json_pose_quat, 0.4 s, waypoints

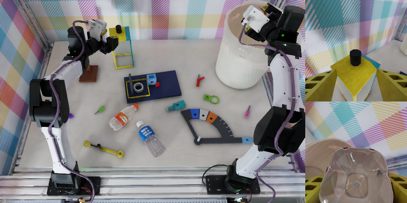R 516 -386 370, 95 10 -28, 29 -50 82, 64. L 591 177 230, 78 -60 -19, -61 -79 1, 62. Camera -166 -6 948, 50 1 -87, -1 -100 -1
{"right": {"position": [0.516, -0.386, 0.370], "rotation": [0.266, 0.678, 0.425, 0.537], "gripper": 0.064}, "left": {"position": [0.591, 0.177, 0.230], "rotation": [0.207, 0.732, -0.244, 0.602], "gripper": 0.062}}

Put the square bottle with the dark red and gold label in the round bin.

{"right": {"position": [0.518, -0.386, 0.367], "rotation": [0.261, 0.682, 0.426, 0.534], "gripper": 0.056}, "left": {"position": [0.590, 0.177, 0.230], "gripper": 0.063}}
